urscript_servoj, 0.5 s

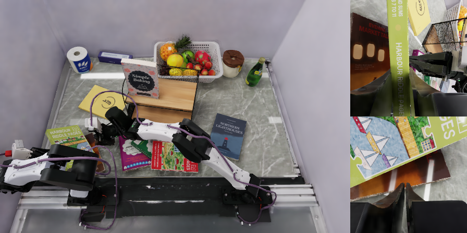R joints 64 148 116 1 -36 -18, 215 321 57, -20 89 -40, 98 22 0, 6. L joints 86 69 39 -65 63 35, 145 425 137, 89 -9 -45, 34 -53 78, 23. Camera -185 2 969, 51 -2 -86, -1 -100 2
servoj([1.1088, 2.5810, 2.0175, 0.0224, -0.6210, -0.3217]) # right
rq_move(237) # right
servoj([1.5085, 1.2111, 0.6794, -1.1383, 1.1064, 0.6063]) # left
rq_move(190) # left

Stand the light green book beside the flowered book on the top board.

servoj([0.9857, 2.3680, 1.5979, 0.3992, -0.8061, -0.0643]) # right
rq_move(80) # right
servoj([1.2423, 0.9389, 0.6212, -0.8244, 1.2897, 0.0842]) # left
rq_move(255) # left
